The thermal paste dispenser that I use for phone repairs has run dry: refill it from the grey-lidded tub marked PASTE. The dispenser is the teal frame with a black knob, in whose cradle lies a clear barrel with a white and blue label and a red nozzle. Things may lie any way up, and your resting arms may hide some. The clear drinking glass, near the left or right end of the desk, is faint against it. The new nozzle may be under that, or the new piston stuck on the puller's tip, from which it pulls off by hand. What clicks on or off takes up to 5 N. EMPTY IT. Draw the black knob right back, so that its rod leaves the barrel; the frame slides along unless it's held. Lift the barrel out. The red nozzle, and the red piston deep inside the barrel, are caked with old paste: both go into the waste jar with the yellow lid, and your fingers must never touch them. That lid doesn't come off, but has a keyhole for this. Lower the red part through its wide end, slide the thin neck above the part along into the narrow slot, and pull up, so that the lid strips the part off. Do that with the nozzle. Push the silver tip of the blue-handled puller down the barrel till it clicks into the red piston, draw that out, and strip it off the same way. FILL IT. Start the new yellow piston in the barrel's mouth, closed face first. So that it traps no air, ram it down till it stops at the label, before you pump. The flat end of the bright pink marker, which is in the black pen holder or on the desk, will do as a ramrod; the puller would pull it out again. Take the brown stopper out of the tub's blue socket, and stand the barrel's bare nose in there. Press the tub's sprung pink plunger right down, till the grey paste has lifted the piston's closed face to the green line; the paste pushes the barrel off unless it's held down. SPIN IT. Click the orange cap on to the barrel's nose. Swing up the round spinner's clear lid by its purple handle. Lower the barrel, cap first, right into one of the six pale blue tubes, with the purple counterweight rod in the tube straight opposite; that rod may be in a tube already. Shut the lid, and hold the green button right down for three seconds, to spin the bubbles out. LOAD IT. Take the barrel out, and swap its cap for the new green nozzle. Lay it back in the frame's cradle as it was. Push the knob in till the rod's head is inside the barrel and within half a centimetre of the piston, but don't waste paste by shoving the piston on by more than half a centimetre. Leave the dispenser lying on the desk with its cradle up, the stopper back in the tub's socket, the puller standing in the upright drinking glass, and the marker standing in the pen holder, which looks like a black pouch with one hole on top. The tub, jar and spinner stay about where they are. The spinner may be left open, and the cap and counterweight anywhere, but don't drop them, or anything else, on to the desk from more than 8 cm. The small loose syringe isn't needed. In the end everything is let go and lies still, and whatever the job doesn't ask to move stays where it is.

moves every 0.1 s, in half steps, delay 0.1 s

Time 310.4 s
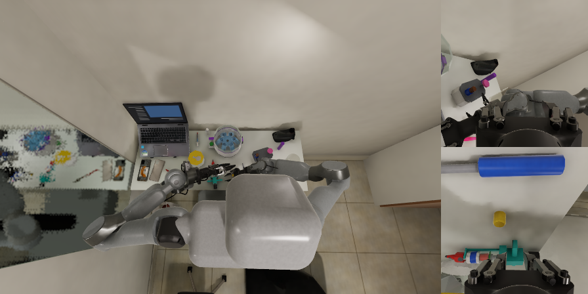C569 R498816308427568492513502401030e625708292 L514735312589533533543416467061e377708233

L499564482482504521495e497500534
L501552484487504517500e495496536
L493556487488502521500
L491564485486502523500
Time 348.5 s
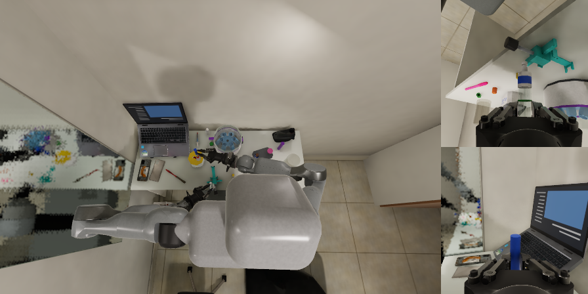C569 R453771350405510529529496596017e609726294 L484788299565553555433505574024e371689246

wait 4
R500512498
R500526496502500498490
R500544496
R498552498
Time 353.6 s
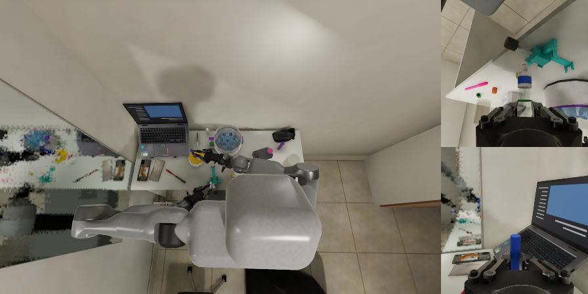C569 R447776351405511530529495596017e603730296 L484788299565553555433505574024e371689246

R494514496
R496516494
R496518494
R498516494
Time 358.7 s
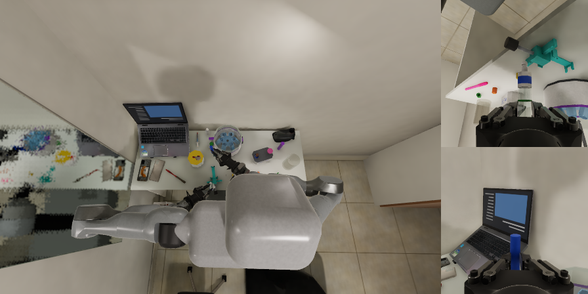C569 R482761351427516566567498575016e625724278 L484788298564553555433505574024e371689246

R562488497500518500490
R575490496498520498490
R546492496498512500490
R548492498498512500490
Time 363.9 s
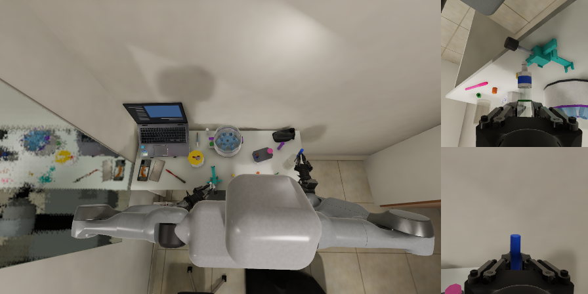C569 R615763344510525596599495491017e650668237 L484788298564553555433505574024e371689246

hold
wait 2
R500522502
R498546504
R494568502
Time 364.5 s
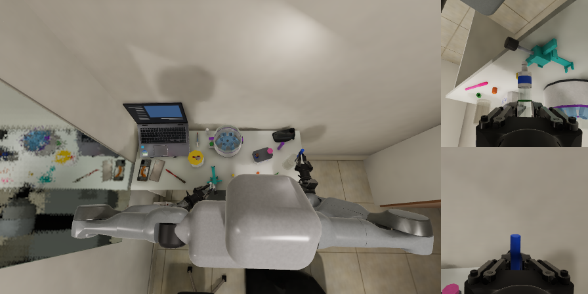C569 R617765344511525596599495490017e650670238 L484788298564553555433505574024e371689246

R492576499
R494564500
R494564500
R494570500
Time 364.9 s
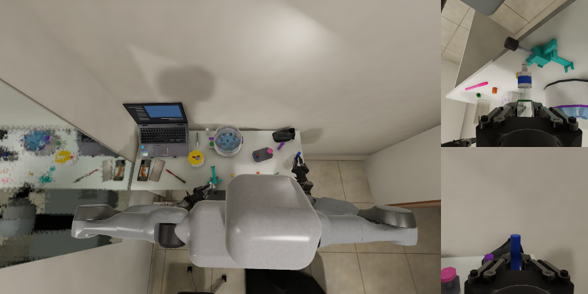C569 R617778344511525596599495490017e651681242 L484788298564553555433505574024e371689246

R494558498
R492544499
R496536502
R496528500
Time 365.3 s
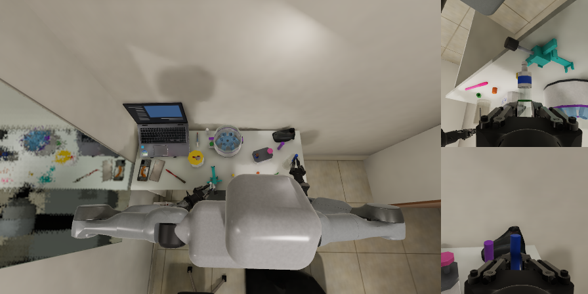C569 R616788344511525596599495490017e650689245 L484788298564553555433505574024e371689246

R494518498
R494508500500500502519
R496502502502500502519
R498502502500500502516
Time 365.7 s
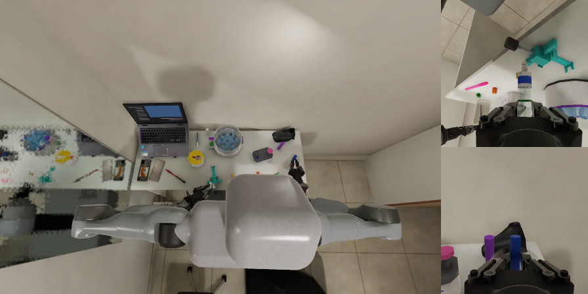C569 R616791344510525596599495490024e649692245 L484788298564553555433505574024e371689246

R498504498500500502505
hold
hold
hold
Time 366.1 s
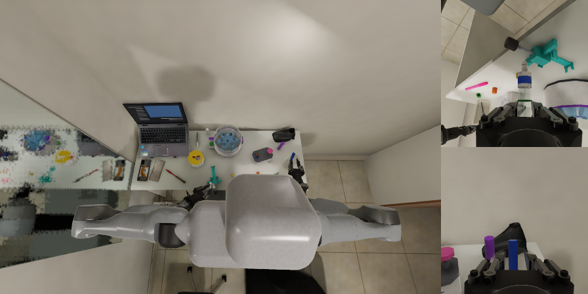C569 R616791344510525596599496490034e649692243 L484788298564553555433505574024e371689246

R495480484
R491456467
R465466465496488498500
R442486471492476495500
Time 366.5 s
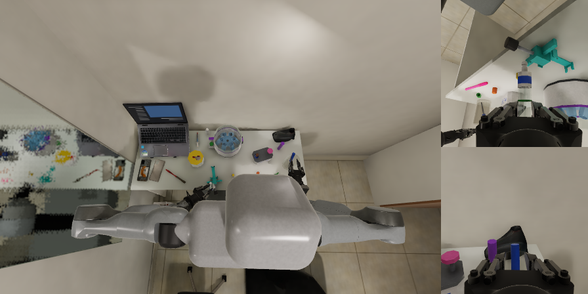C569 R613786341509525596600496492034e650689242 L484788298564553555433505574024e371689246

R443494479492476495500
R443500483494476496500
R435506485494472496500
R443508485494476498500
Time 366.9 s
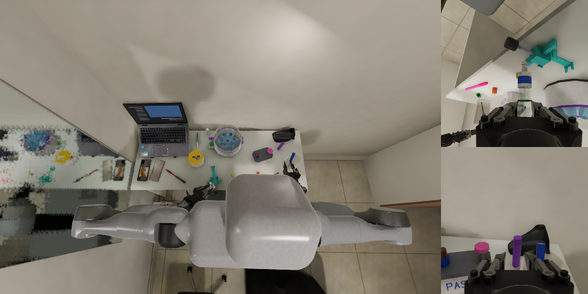C569 R600786337492529595599493511034e650684241 L484788298564553555433505574024e371689246

R443508487494476498500
R435510489494474496500
R443508491496476496500
R441510491496476498500
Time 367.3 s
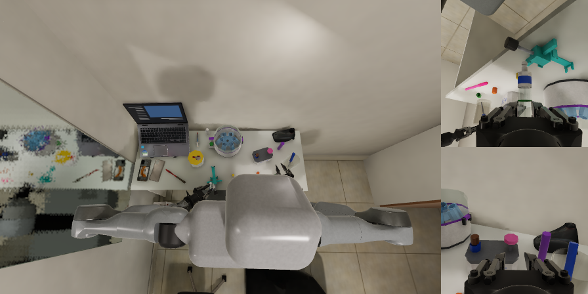C569 R586788334475534591595492529034e650684241 L484788298564553555433505574024e371689246

R435516489494474498500
R439514491496476498500
R439514491496476498500
R435520491494474498500
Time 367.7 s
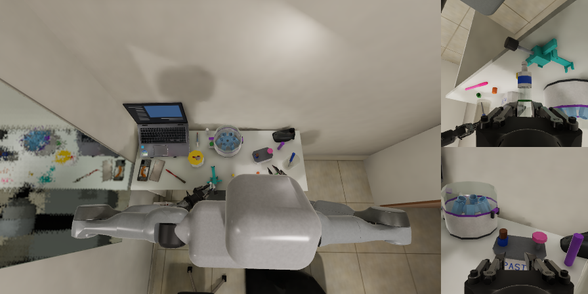C569 R572792332460539583588491546034e650685242 L484788298564553555433505574024e371689246

R438516493496476498500
R438518495498478498500
R434522493496476498500
R436520493496476498500
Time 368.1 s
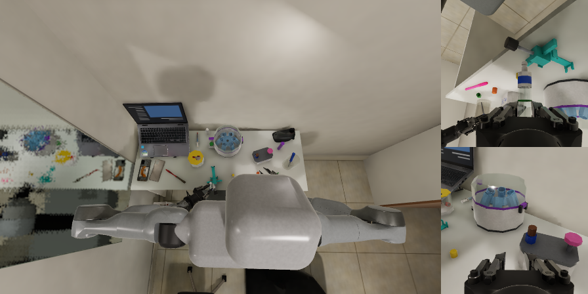C569 R559798328447543573578492562034e650690243 L484788298564553555433505574024e371689246

R438520495496476498500
R434526495496474498500
R434524497496476498500
R436526497496478498500
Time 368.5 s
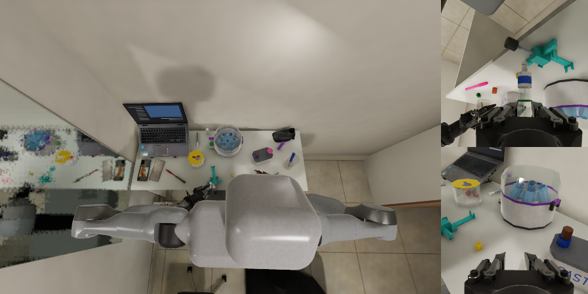C569 R545804325436548560565493576034e648696245 L484788298564553555433505574024e371689246

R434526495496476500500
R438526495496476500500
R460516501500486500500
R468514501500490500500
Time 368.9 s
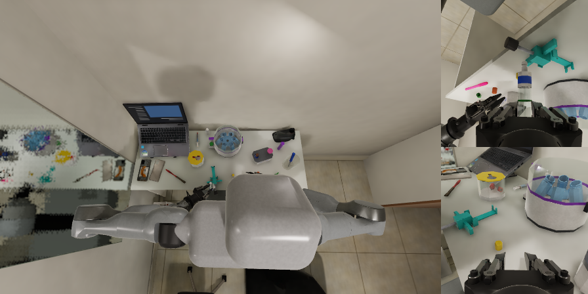C569 R532810323428550547552495585034e645704249 L484788298564553555433505574024e371689246

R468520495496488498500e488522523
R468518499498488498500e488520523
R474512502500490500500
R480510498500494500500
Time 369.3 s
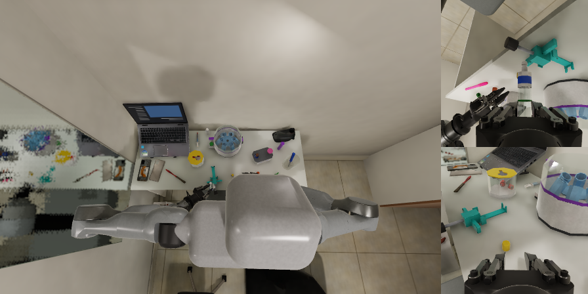C569 R526813322425552541545495589034e643709252 L484788298564553555433505574024e371689246

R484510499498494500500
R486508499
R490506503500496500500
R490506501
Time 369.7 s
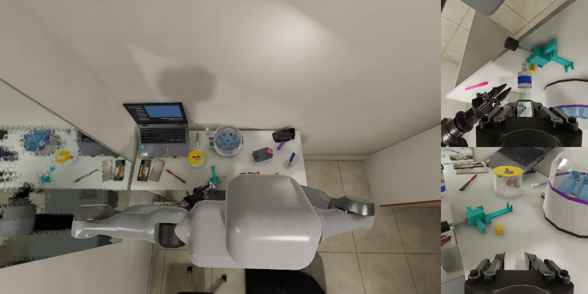C569 R523815321423552537542496591034e642711253 L484788298564553555433505574024e371689246

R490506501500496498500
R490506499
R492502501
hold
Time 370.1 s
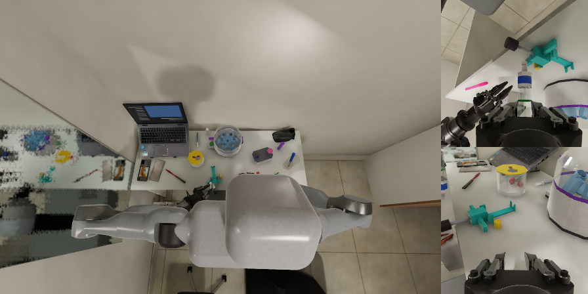C569 R521817321423553535539496592034e641713255 L484788298564553555433505574024e371689246

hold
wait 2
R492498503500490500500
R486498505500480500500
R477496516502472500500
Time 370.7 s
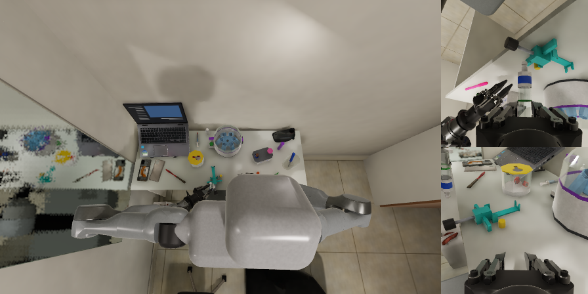C569 R519817320421553531534497594034e640714256 L484788298564553555433505574024e371689246

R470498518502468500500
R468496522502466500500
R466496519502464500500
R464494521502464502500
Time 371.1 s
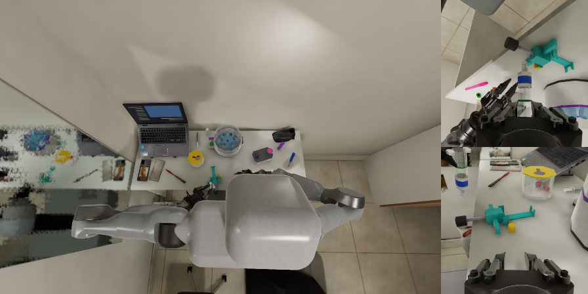C569 R513817321416554510510497599034e637717264 L484788298564553555433505574024e371689246

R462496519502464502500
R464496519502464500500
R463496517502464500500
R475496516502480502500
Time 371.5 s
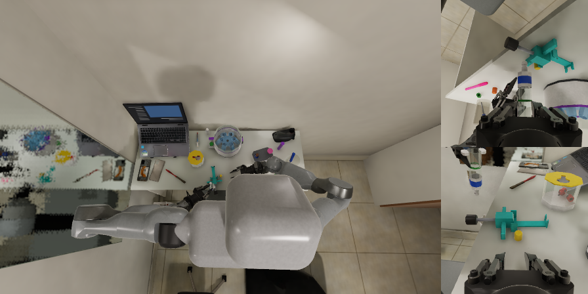C569 R506817321416553488484497599034e629721275 L484788298564553555433505574024e371689246

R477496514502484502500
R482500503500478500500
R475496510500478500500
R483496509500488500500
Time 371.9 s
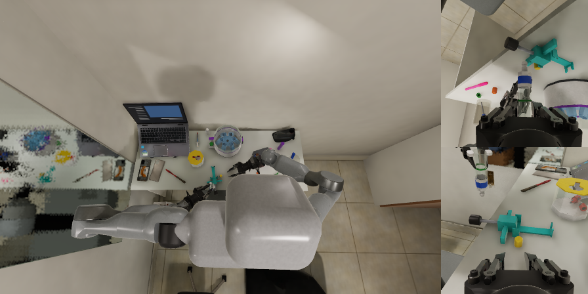C569 R502817322419553475469497595034e623724283 L484788298564553555433505574024e371689246

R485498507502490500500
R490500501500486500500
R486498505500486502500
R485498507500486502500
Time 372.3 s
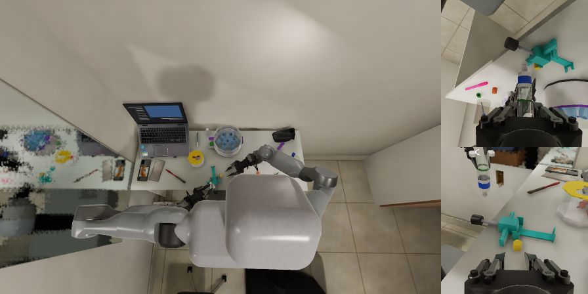C569 R499817323422553468460497592034e618725288 L484788298564553555433505574024e371689246

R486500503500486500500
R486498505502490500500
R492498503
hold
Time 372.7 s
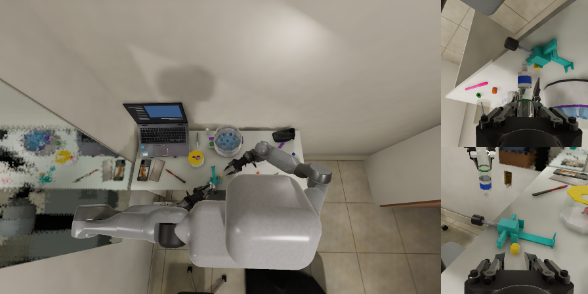C569 R497817323424553462454497589034e613725292 L484788298564553555433505574024e371689246

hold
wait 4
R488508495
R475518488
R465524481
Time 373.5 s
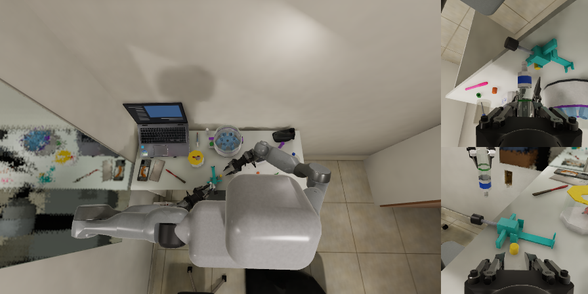C569 R495818323424553462453496588034e612726292 L484788298564553555433505574024e371689246

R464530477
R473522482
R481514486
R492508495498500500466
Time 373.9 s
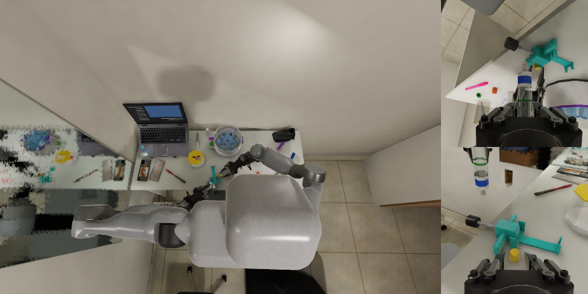C569 R489822320424553462453496588034e608729293 L484788298564553555433505574024e371689246

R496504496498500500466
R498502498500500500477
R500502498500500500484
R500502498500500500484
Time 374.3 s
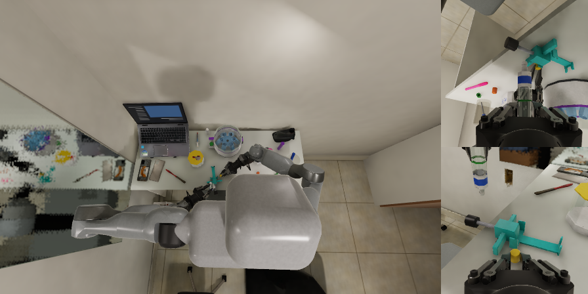C569 R489823320425553462453496588017e608729293 L484788298564553555433505574024e371689246

R498500498500500500484
R500476498
R502450498502498498490
R517458509515492491490
R528478520527486484490
R533492519530484482490
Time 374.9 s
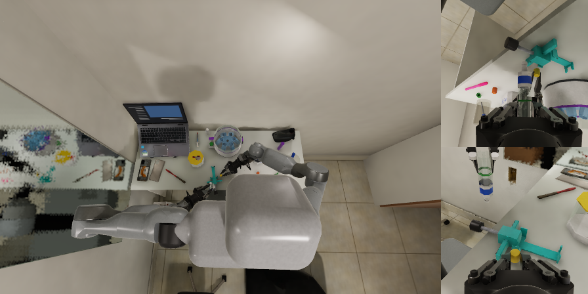C569 R489817319427557462450494586017e610726294 L484788298564553555433505574024e371689246

R531494515529482484490
R531496515530482482490
R531496515530484482490
R529494514529484484490
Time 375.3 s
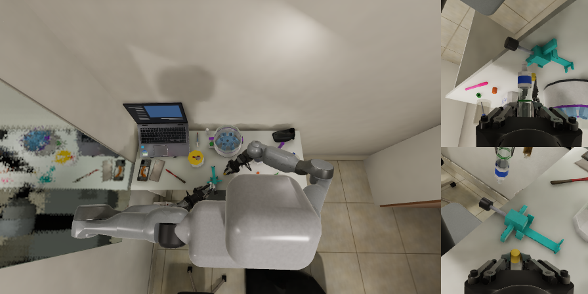C569 R497818322442575468436483575017e614719297 L484788298564553555433505574024e371689246

R531494515528484482490
R531494515528482482490
R529494514530482482490
R529496512530484482490
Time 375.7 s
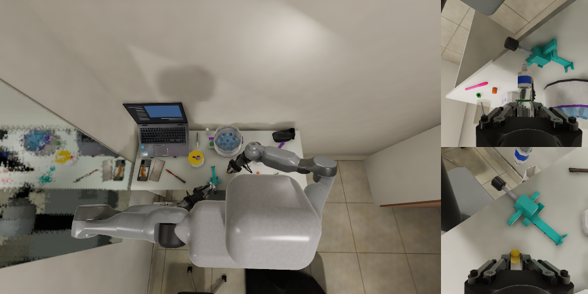C569 R503818325456588479425478563017e615714299 L484788298564553555433505574024e371689246

R529496510528482482490
R529496510528482482490
R529496512528482482490
R529496510528482482490
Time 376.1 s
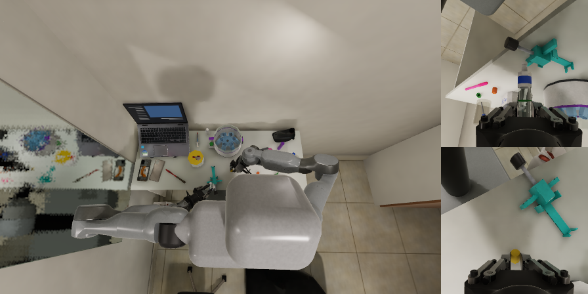C569 R508818328469595492416476550017e616710300 L484788298564553555433505574024e371689246

R527496510528482482490
R525496508527482484490
R525496508527482484490
R528498506528482482490
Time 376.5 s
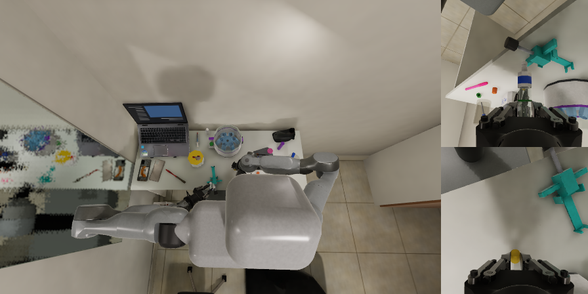C569 R516818331483598512407480532017e615707303 L484788298564553555433505574024e371689246

R525498508528482482490
R524498506528482482490
R525498508528482482490
R512500501515490489490e494508500
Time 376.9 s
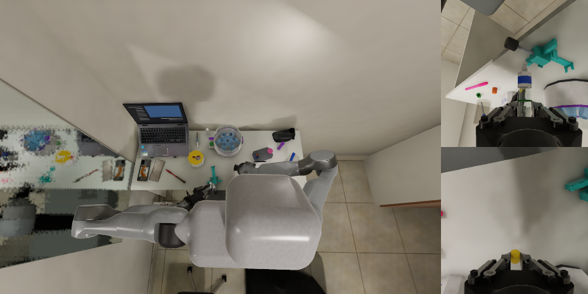C569 R522818334493595531402488516017e614706305 L484788298564553555433505574024e371689246

R512500501513492491490e496512498
R514500505517490489490
R516504497515488489490
R508502497506492494490
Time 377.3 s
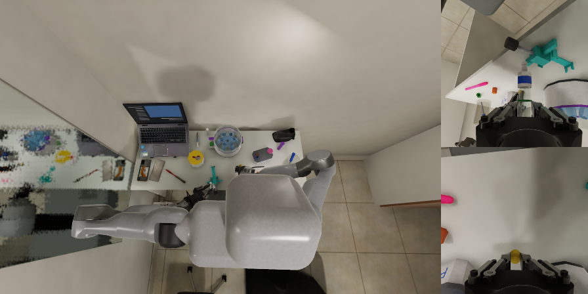C569 R525818336498591542400494507017e612707305 L484788298564553555433505574024e371689246

R508500499506496494490
R509496507511496493490e500512494
R510500503511494493490e503514492
R510504499508494495490
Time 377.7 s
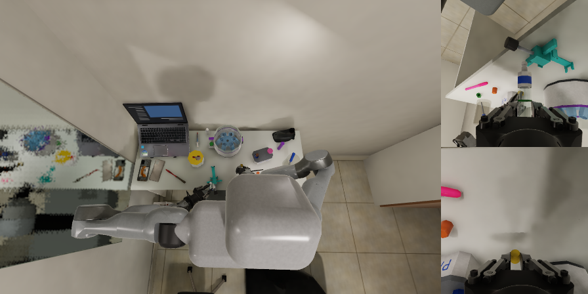C569 R527817337500588548400498503017e611708306 L484788298564553555433505574024e371689246

R514502499511494493490
R510502499506496494490
R500504494e505508492
R500500500e507508491
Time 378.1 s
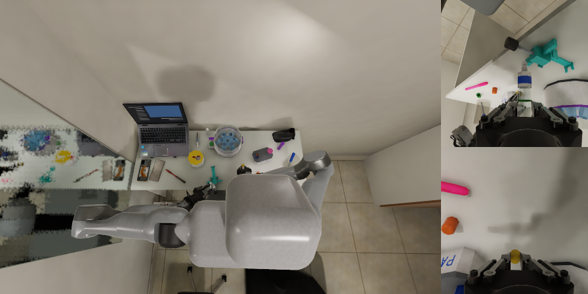C569 R529818337501585553400502499017e611709305 L484788298564553555433505574024e371689246

hold
R504500500
hold
hold
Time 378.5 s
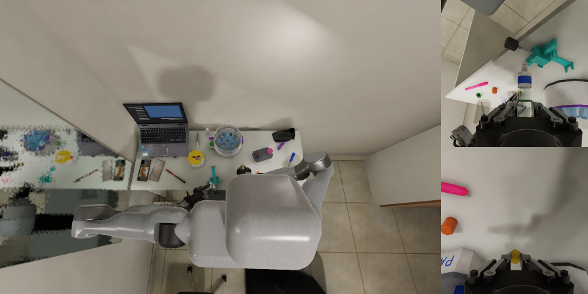C569 R528818337501585553400502499017e611710305 L484788298564553555433505574024e371689246

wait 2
R502508502
R500516502
R500520502
R496518500
R496516500e503518486
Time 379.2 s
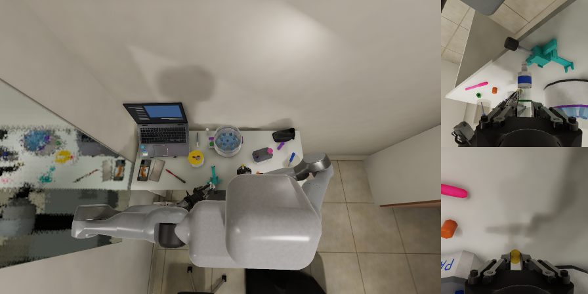C569 R529820337502585553400502499017e611712304 L484788298564553555433505574024e371689246

R496514500e505520484
R500514498
R500514498
R500512500
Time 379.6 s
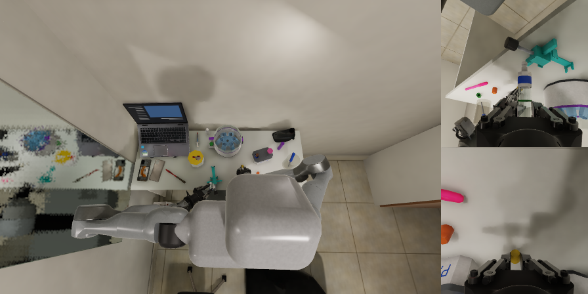C569 R529823337501585553400502499017e611714302 L484788298564553555433505574024e371689246

R498508500
R496502500500500502520
R494500500500500502520e505508492
R496502500500500500516e503508492
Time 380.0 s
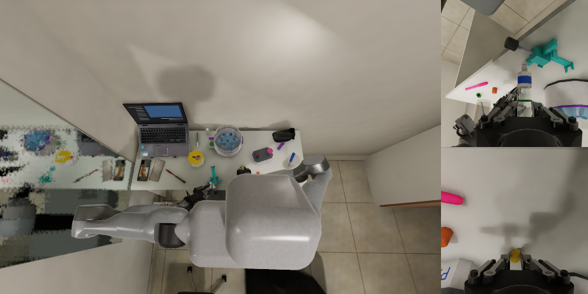C569 R529824337501585553400502499019e611715302 L484788298564553555433505574024e371689246

R500502498500500500505
hold
hold
hold
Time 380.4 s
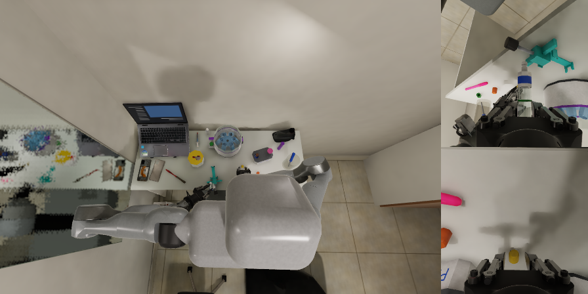C569 R528824337501585553400502499036e612716301 L484788298564553555433505574024e371689246

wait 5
R501474490
R499448482
R498454494484500501500
R500472506470500502500
R502474528470502502500
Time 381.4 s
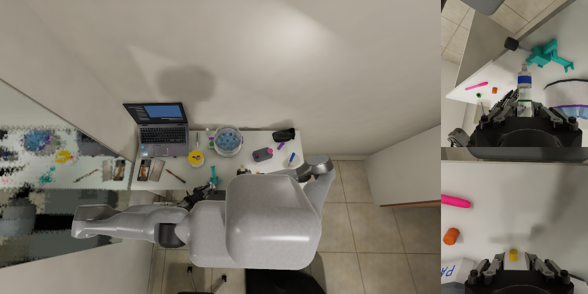C569 R528820332501588547400502498036e614713301 L484788298564553555433505574024e371689246

R504480528468502501500
R503484532468502501500
R505484533468502501500
R504488526484502501500
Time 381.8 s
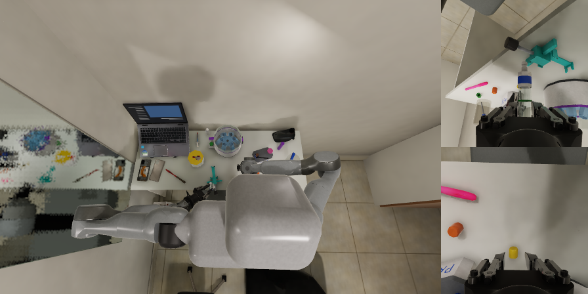C569 R529817333500598518400501497036e616704303 L484788298564553555433505574024e371689246

R502490526484502501500e488476519
R499496510472500500500e480474524
R502490528482502499500
R498490524480502500500
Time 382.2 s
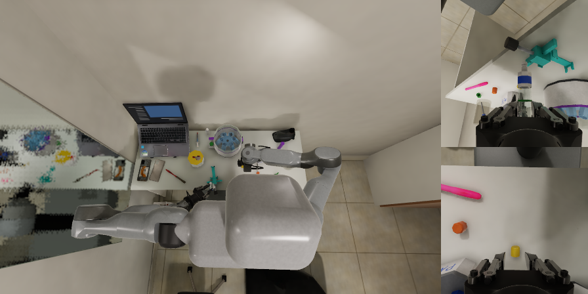C569 R529816335500600501400500498036e614700306 L484788298564553555433505574024e371689246

R499492514472500500500
R500492524482500499500
R497494518
R498498506
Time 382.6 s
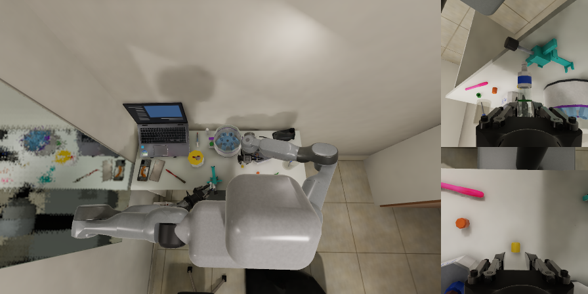C569 R529815336500599486400499498036e611699310 L484788298564553555433505574024e371689246

hold
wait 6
R498516500 L511500511492504495490
R498532500 L522498522485508493490
R498546494 L531492545479510490490
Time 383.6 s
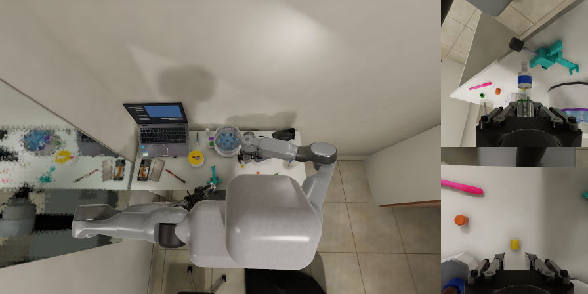C569 R529816338500599487400500498036e610699310 L486788299567554551435510575024e371689246

R499552490500502502500 L540492553473512486490
R499540490 L543490562475514486490
R503526490 L539494559475514486490
R500512496498500500464 L539492559473512486490
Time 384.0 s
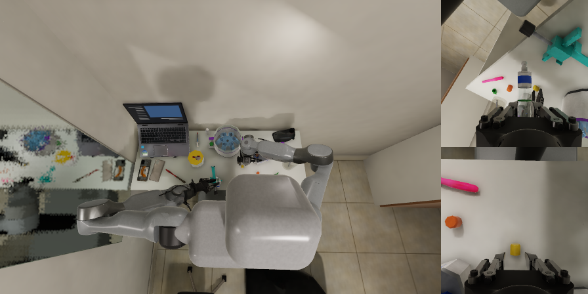C569 R529824337499599487400499498036e608703310 L495788307577556531445533576024e372694250

R498506498500500500464 L537496561473512488490
R498502498500500500476 L539494563475512488490
R498502496500500500484 L537496561473512488490
R498502496500500500484 L537496561471512486490
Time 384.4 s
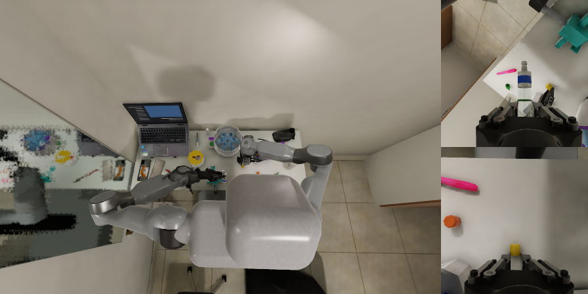C569 R529825337499599487400499498017e608703310 L505787316584552511457555572024e376705259

R498502496500500500484 L537498563471512486490e546564558
R498476496 L517502543485506493490e530540532
R498448498502500502490 L500502526
R487428507511496511490 L494502506
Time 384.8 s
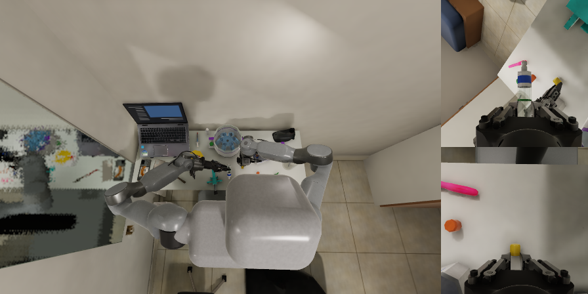C569 R528822335499599486400499498017e609703309 L512786324589546497467568565024e383715268

R483424511519494516490
R486436503517494515490
R482436503519494520490
R478432504524492524490
